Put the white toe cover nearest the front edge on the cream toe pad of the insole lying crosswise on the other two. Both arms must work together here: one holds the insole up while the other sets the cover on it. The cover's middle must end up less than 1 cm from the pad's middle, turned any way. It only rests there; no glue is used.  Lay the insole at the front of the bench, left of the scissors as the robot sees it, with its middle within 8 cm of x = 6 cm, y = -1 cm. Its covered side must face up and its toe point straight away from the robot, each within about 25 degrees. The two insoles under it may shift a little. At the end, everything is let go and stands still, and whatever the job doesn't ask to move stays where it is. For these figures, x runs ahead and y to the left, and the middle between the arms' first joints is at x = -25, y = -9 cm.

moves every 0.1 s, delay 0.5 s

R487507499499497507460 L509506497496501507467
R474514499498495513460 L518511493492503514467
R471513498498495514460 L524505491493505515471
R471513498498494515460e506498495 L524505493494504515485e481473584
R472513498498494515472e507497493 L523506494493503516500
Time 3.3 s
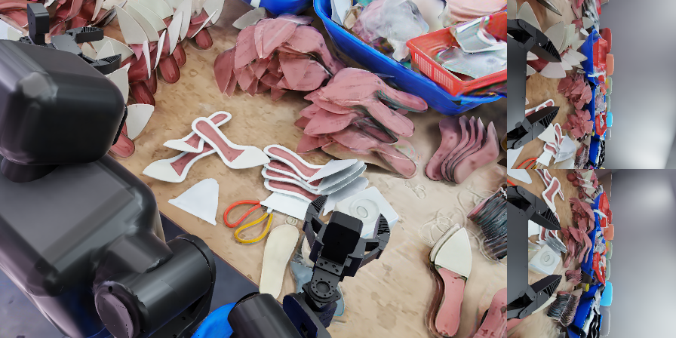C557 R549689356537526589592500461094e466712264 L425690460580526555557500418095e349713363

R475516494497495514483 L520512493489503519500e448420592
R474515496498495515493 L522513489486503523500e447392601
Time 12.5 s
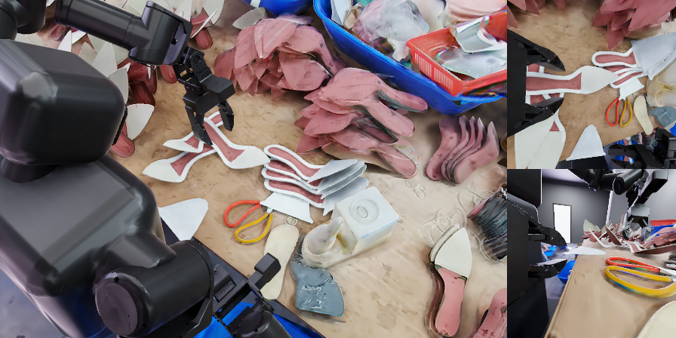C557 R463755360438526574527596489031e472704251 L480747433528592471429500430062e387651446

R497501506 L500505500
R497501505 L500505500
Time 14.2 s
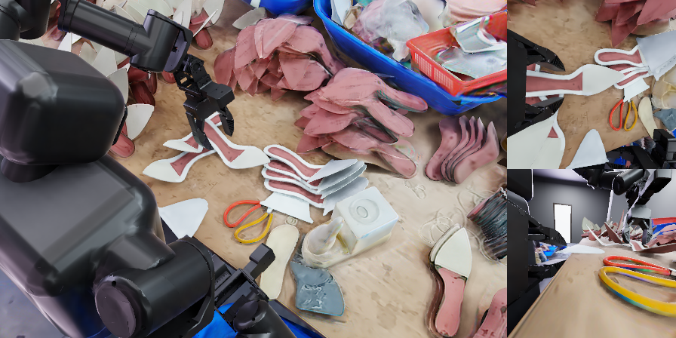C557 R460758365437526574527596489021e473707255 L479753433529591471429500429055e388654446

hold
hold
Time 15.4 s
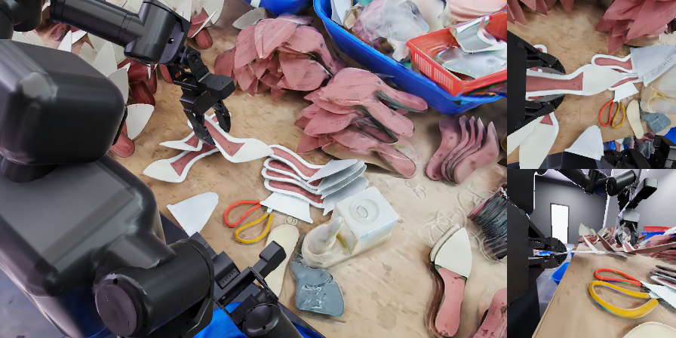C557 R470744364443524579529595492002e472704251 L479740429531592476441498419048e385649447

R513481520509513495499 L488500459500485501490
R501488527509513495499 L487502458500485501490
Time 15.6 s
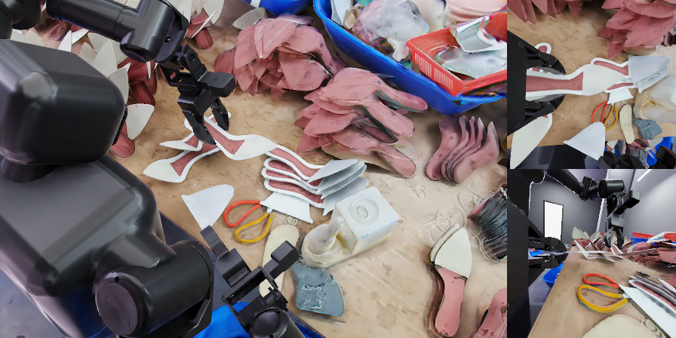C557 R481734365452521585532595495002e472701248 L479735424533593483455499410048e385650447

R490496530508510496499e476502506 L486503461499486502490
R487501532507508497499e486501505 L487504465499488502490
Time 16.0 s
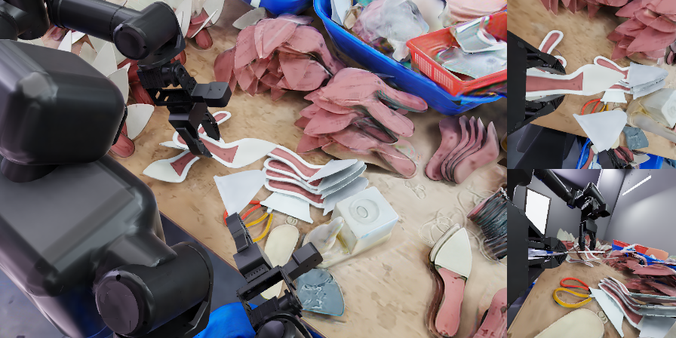C557 R492726369468515594540592499002e465702249 L475732411535593492477501403048e386655446

R496507515e512504502 L498500491
R497503510e516500496 L500500496
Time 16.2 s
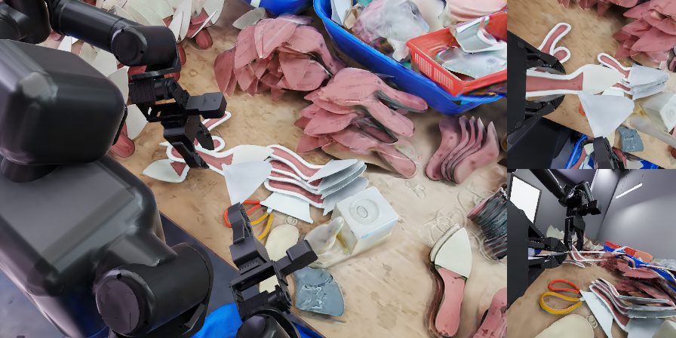C557 R490725378478509597544590501002e459703251 L472733402535594497490500400048e386658446

R497503504
R499501501
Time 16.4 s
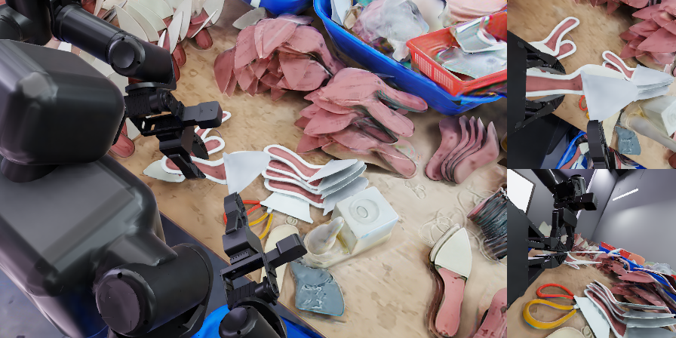C557 R488727382480507598544590502002e458704253 L470733398534594499495500400048e387661445

hold
hold
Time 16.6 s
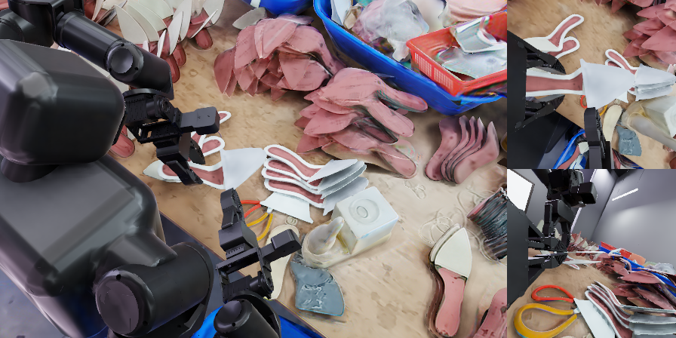C557 R487728385481506598544590503002e460705253 L470733396534594499496500400048e387662445

hold
hold
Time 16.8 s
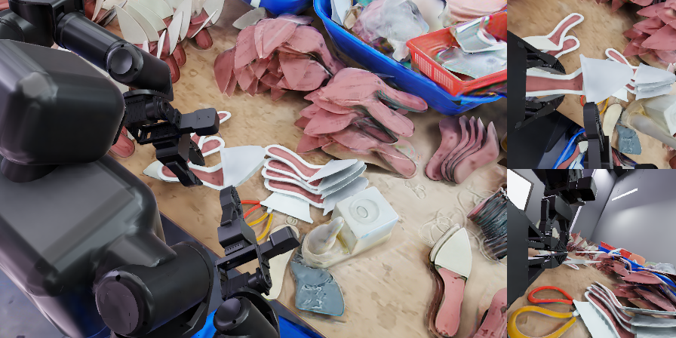C557 R487729386480507598544590503002e462705253 L470733396534594499496500400048e387662445

R501503499
R502506499
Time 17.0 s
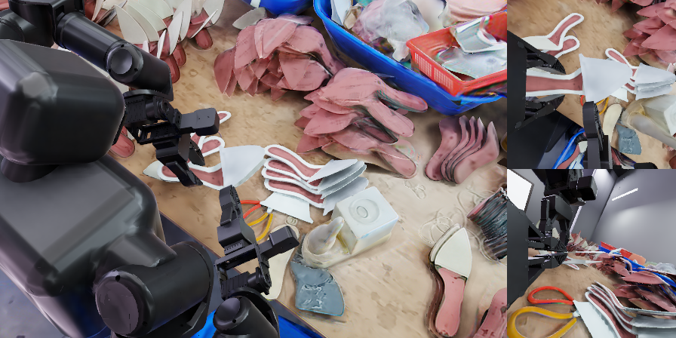C557 R487729386480507598544590503002e462705253 L470733396534594499496500400048e387662445

R503509499
R503508500e513498496
R503507501e515498495
R501507500
R502506500
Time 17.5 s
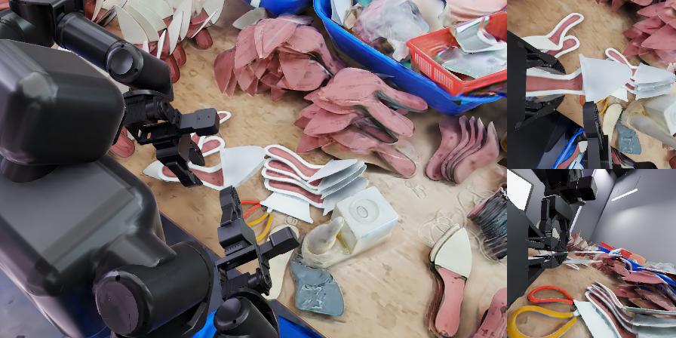C557 R487730385480506598544590503002e462705253 L470733396534594499496500400048e387662445

R502505501
R502505501
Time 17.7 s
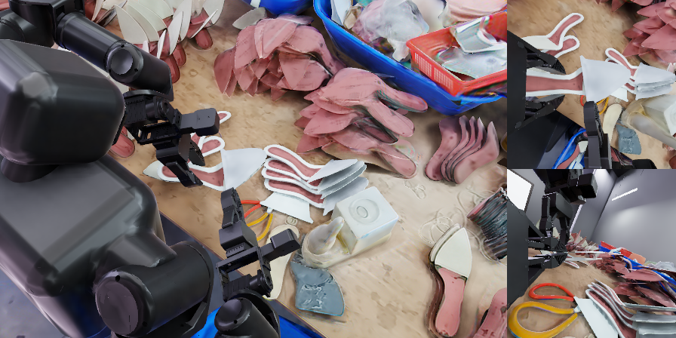C557 R488732385481506598544590503002e465704252 L470733396534594499496500400048e387662445

R502505500e508499498
R502506500e509498497
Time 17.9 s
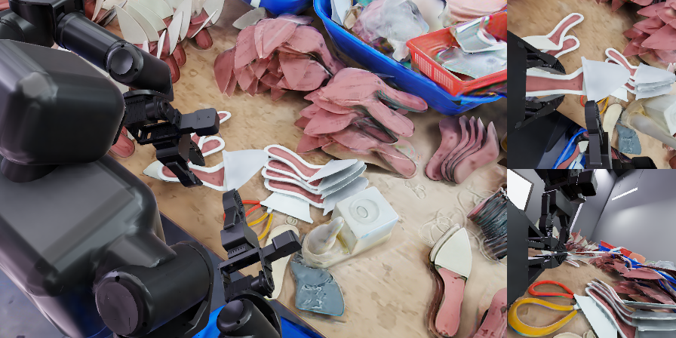C557 R489733385481506598544590503002e466704252 L470733396534594499496500400048e387662445

R501506500
R501504500
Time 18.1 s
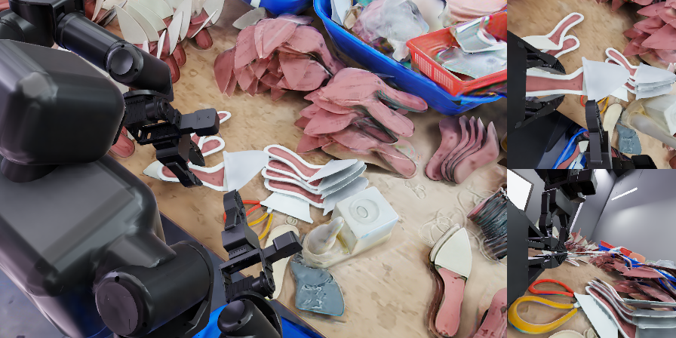C557 R489734386480506598544590503002e467705252 L470734396534594499496500400048e387662445

R500502500
R500502500
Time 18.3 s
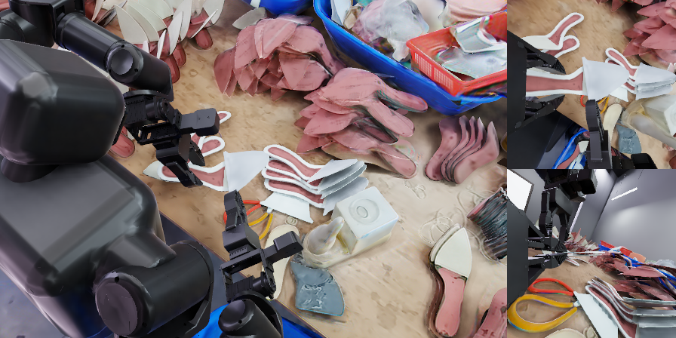C557 R489734386480506598544590503002e468705252 L470734396534594499496500400048e387662445

R500502500
R500502500
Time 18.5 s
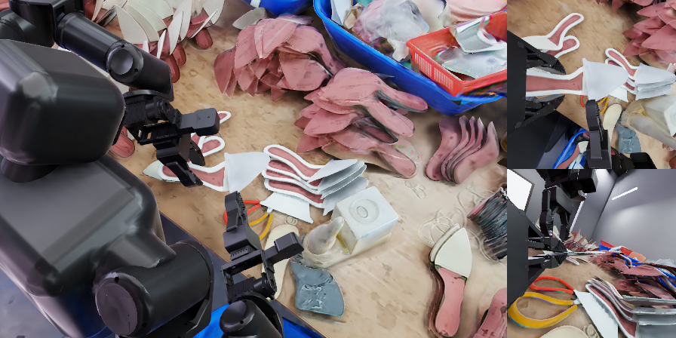C557 R490735386480506598544590503002e469704252 L470734396534594499496500400048e387662445

hold
hold
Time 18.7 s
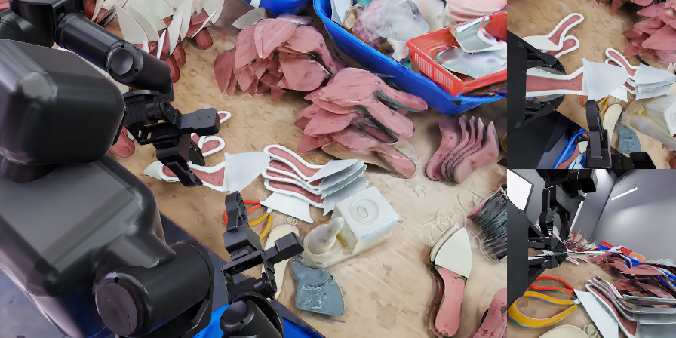C557 R490735386480506598544590503002e469705252 L470734396534594499496500400048e387662445

hold
R500501500500500501521
R500501500500500501521
R500498500500500500517
R500497501501500500506
R500497500
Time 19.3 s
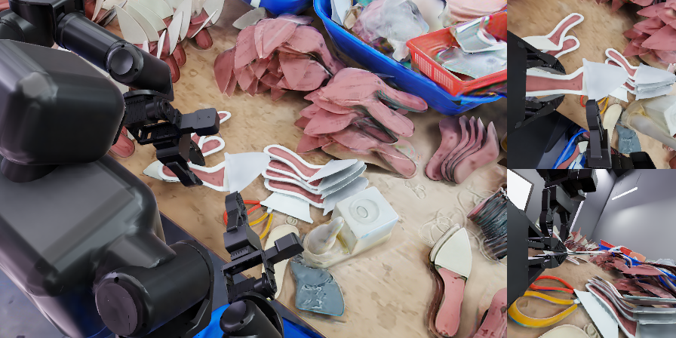C557 R490736386480506598544590503003e469705252 L470734396534594499496500400048e387662445

hold
hold
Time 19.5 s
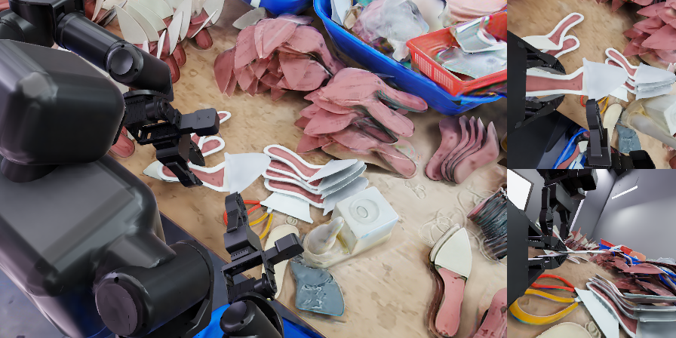C557 R490737385481507598544590502018e469705252 L470733396534594499496500400048e387662445

hold
hold
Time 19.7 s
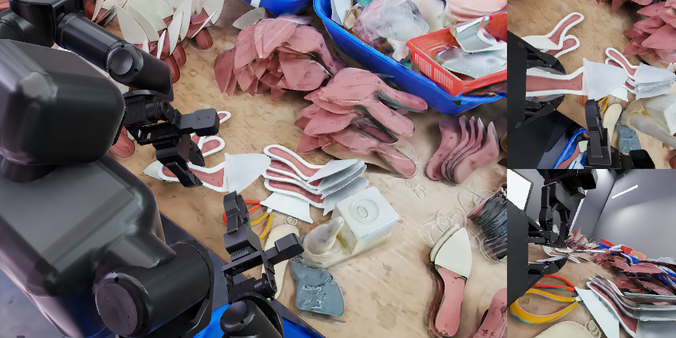C557 R490736386480507598544590503021e469705252 L470733396534594499496500400048e387662445

hold
hold
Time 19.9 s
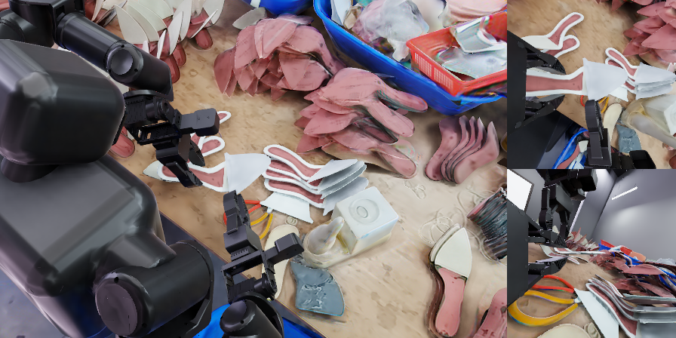C557 R490736386480506598544590503021e469705252 L470733396534594499496500400048e387662445

hold
R501500491
R503499483
R503498484
R502498489
R503495482 L501506501501492496490
R505493474 L501513503501485493490
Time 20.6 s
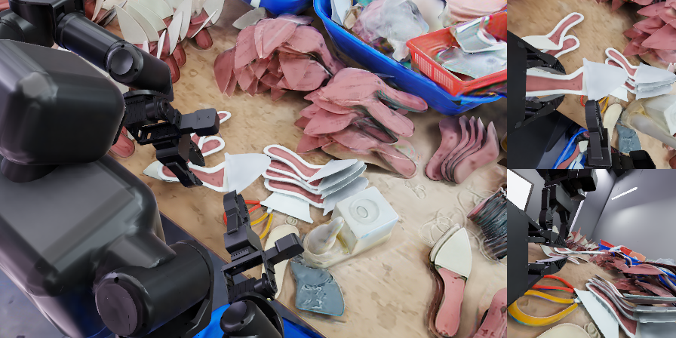C557 R490736384481506598544590503021e469704251 L470733396534594499496500400048e387662445

R506491471 L496519498500484494490
R505490471 L497519498500484494490
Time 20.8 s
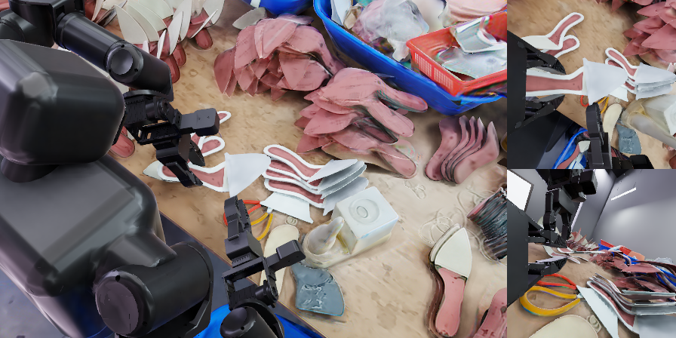C557 R491736380481506598544590503021e469702248 L470733396534594499496500400048e387662445

R502494483 L498519497500484493490
R500498495 L497519499501484493490
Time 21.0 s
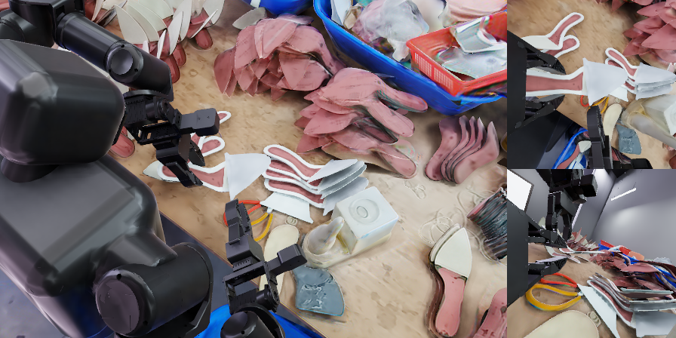C557 R491735378481506598543590503021e468699246 L471734397537593502502502400048e385664445

R499498500 L496519497500484494490
L497519497500484494490
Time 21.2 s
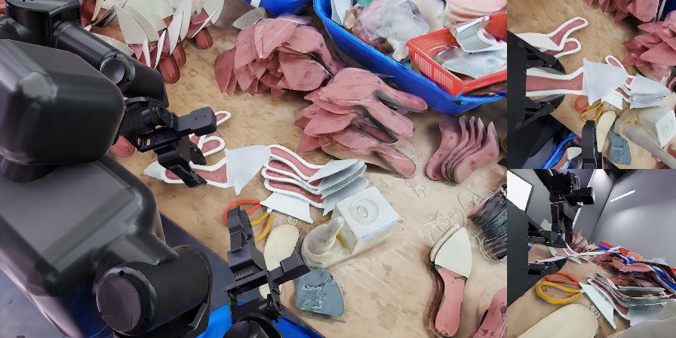C557 R493733371481506598543590503021e468695242 L472737398542591508514502401048e382668443

L497519496500487495490
L497518495499491497490
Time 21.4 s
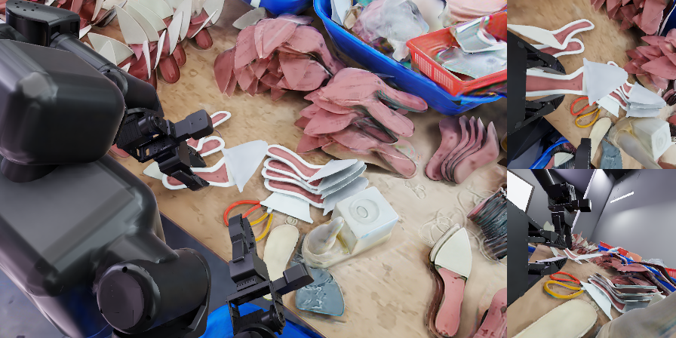C557 R494732367481506598544590503021e468693240 L472740399546588515526502404048e379673441

L498515497499493498490
L498512497500496499490
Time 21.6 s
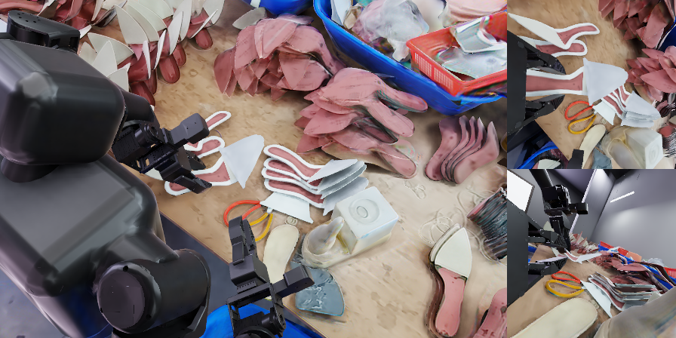C557 R494732367481506598544590503021e468692239 L472744400549584524541502409048e377680438

L497510497
L498508498500499500490
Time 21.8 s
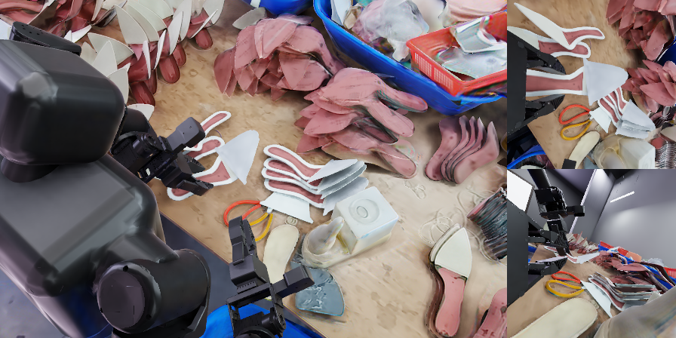C557 R494732367481506598544590503021e468692239 L472747400550582527547500412048e376683436

L499507499
L499507497499499499490
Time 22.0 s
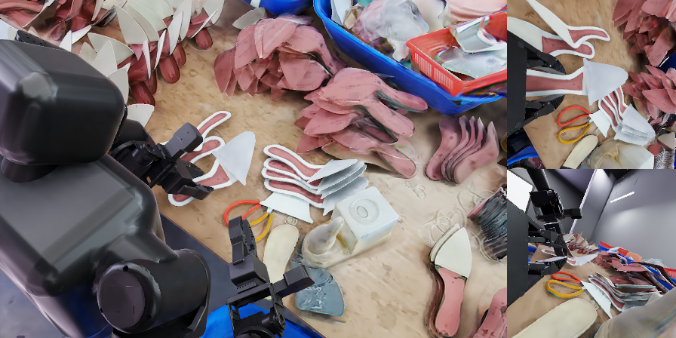C557 R493732367481506598544590503021e468692239 L472749400550581530552499415048e375686435

L499506498
L498507498
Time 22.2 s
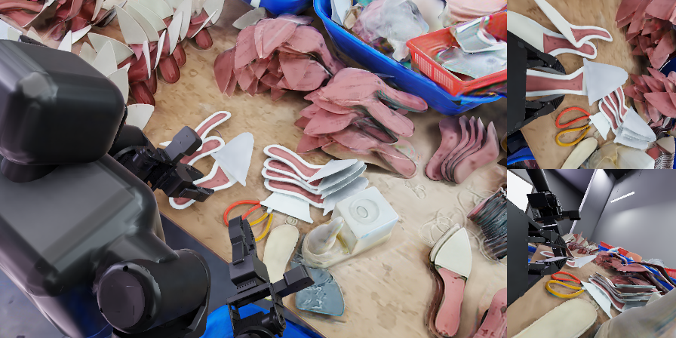C557 R493732367481506598544590503021e468692239 L472752400550581531553500415048e375688434

L499504499
L499502499
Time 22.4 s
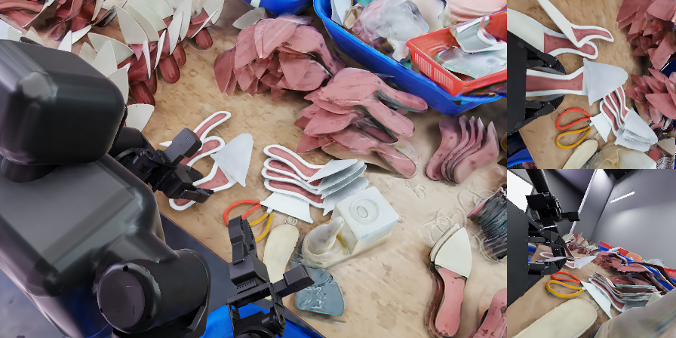C557 R493732367481506598544590503021e468692239 L472753400550581531554500416048e375688433

hold
hold
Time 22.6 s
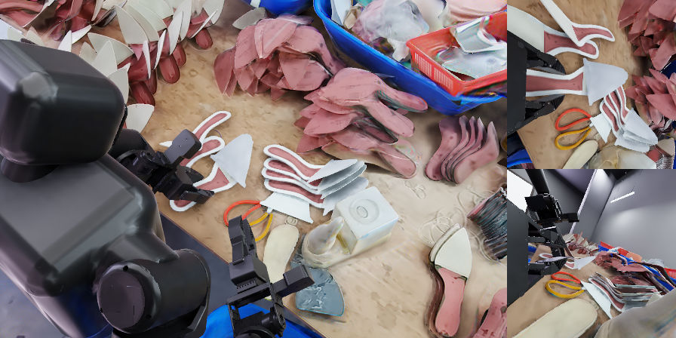C557 R493732367481506598544590503021e468692239 L472754399550581531554499416048e375689433

hold
hold
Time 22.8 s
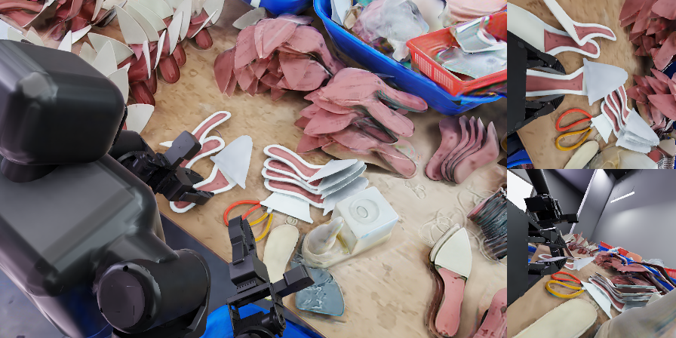C557 R493732367481506598544590503021e468692239 L472755399550581531554499416048e375689433

hold
hold
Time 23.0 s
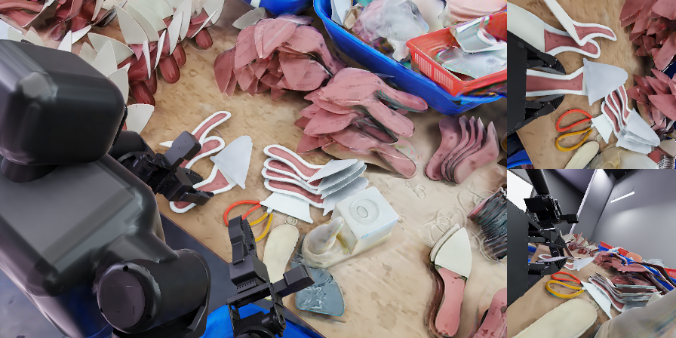C557 R493732367481506598544590503021e468692239 L472755399550581531554498416048e375689433

L500500499500500500519
L500500499500500500519
L500500499500500500516
L500500500500499500507
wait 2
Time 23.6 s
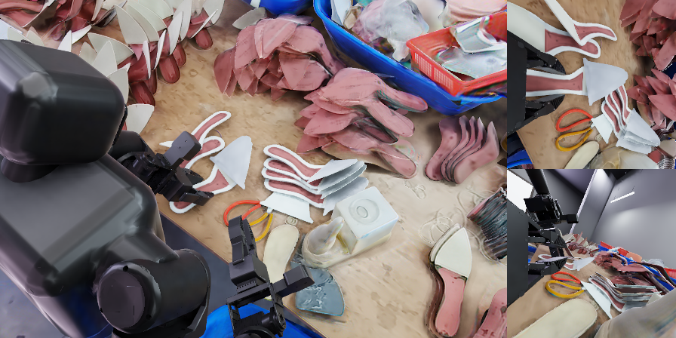C557 R493732367481506598544590503021e468692239 L472755399550581531554498416054e375689432

hold
hold
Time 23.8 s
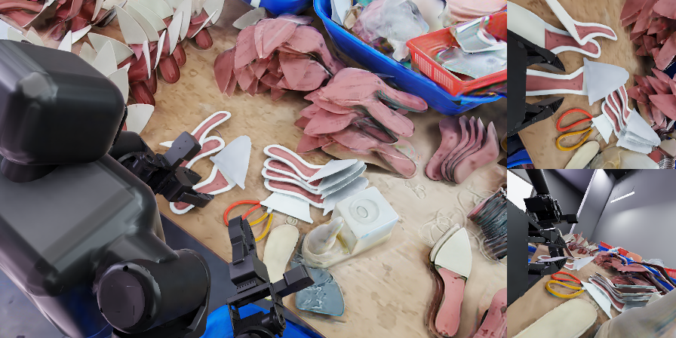C557 R493732367481506598544590503021e468692239 L472755399550581531554498416065e375689432

L499491500
L498482499
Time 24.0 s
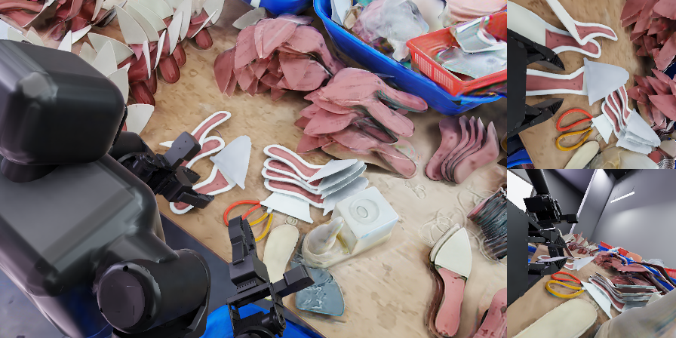C557 R493732367481506598544590503021e468692239 L472755399550581531555498416066e375690432

L498473498499501502500
L497470499498501504500
L500467500497500503500
L499468500497500503500
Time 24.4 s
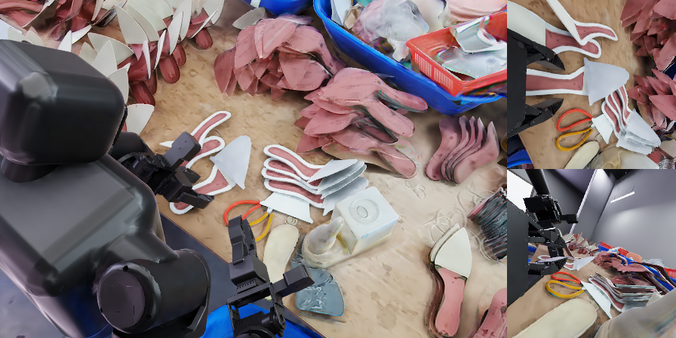C557 R493732367481506598544590503021e468692239 L471753399550581531555499417066e375689433

L500480501
L502492502
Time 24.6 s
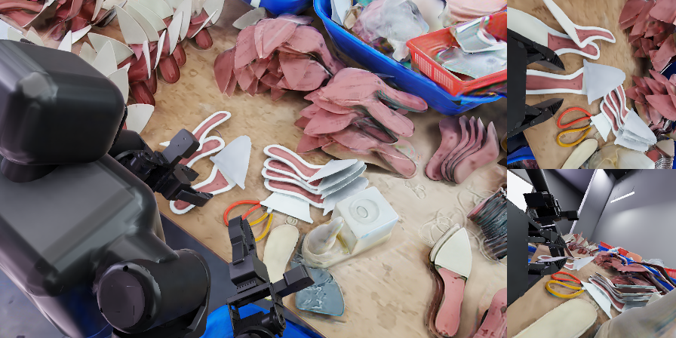C557 R493732367481506598544590503021e468692239 L470749398548582530555499416066e375688434

hold
hold
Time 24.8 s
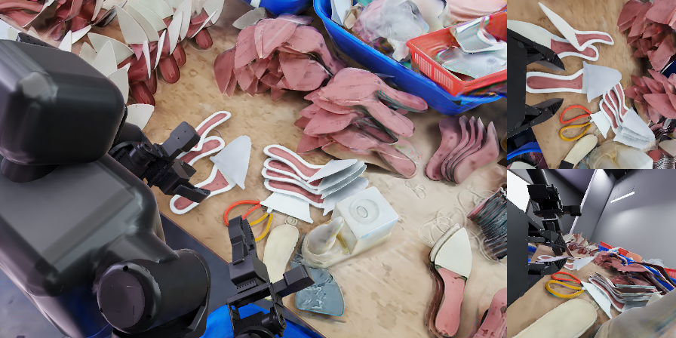C557 R493732367481506598544590503021e468692239 L469742397545585528555498416066e377684436

hold
hold
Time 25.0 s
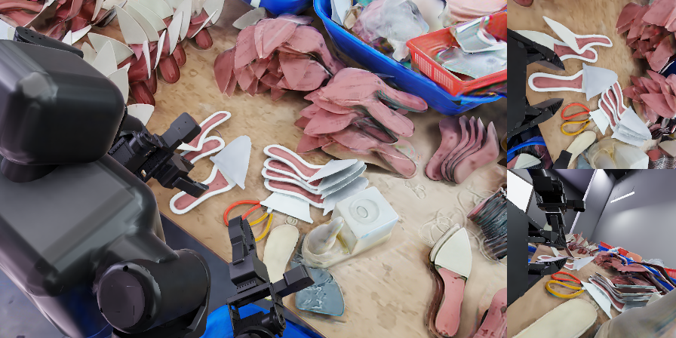C557 R493732367481506598544590503021e468692239 L470738398545585527555498416066e377683437

hold
hold
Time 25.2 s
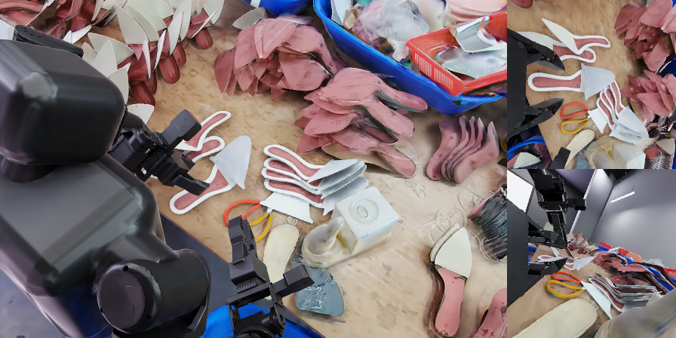C557 R493732367481506598544590503021e468692239 L470738398545585527555498416066e378683437

hold
hold
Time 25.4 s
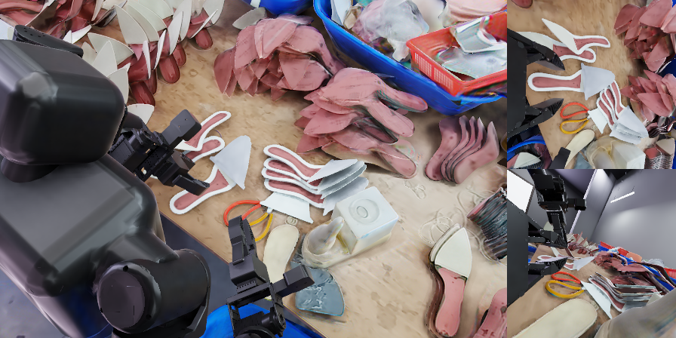C557 R493732367481506598544590503021e468692239 L470738398544585527555498416066e378683437

hold
hold
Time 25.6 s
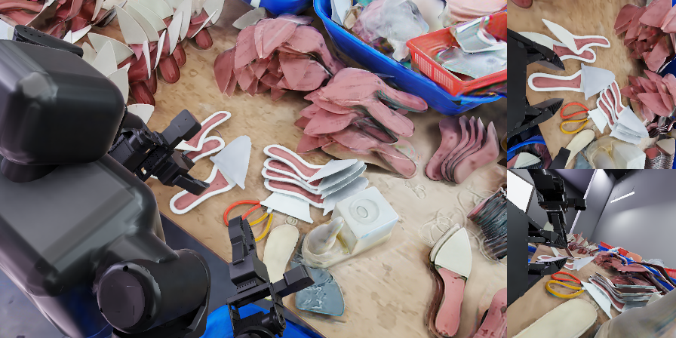C557 R493732367481506598544590503021e468692239 L470738398544585527555498416066e378683437

hold
hold
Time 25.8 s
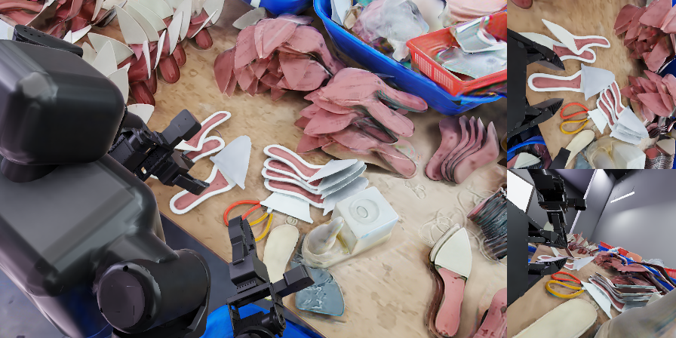C557 R493732367481506598544590503021e468692239 L470738398544585527555498416066e378683437

done
